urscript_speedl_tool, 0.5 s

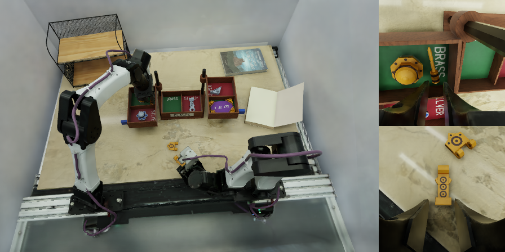R -27 884 279, -62 45 64, 72 -1 70, 39. L -178 813 564, 10 94 34, 99 -14 9, 21. Camera 902, -1 88 47, 100 1 0

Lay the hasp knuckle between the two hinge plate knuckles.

speedl(in_tool([0.000, 0.000, 0.001, 0.00, 0.00, 0.00]), a=5) # right
rq_move(140) # right
speedl(in_tool([-0.001, 0.001, 0.004, 0.00, -0.01, 0.00]), a=5) # left
rq_move(197) # left
